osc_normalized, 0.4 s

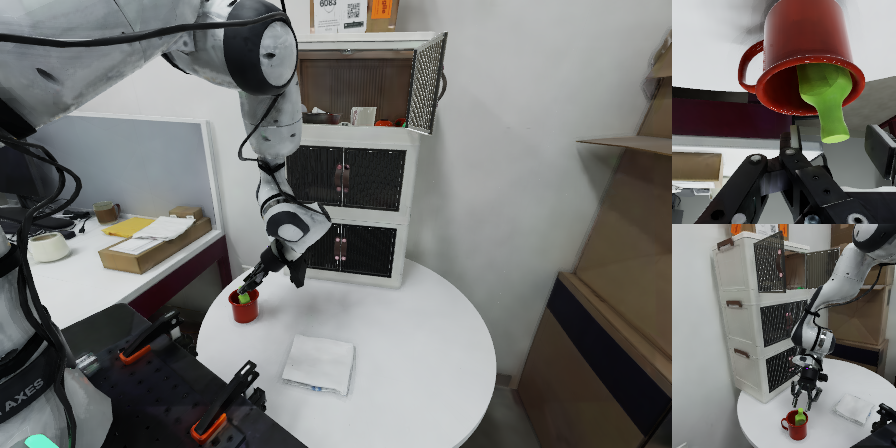R 462 201 130, -36 62 -70, -87 -50 1, 52. Camera 15 -368 625, 80 46 -39, 50 -86 2

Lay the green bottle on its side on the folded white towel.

[-0.028, 0.045, -0.057, -0.008, -0.005, 0.007, -0.19]
